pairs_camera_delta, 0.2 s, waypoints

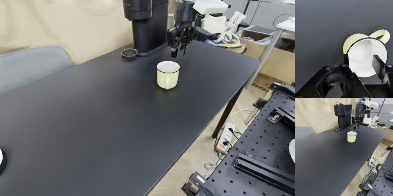R 118 -170 558, -5 80 60, -75 37 -56, 44. Camera 396, -3 -73 -68

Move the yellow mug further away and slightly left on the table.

position x=-3 y=-6 z=+15 rotation rx=+0.5 ry=-1.4 rz=+0.7 grip=+1
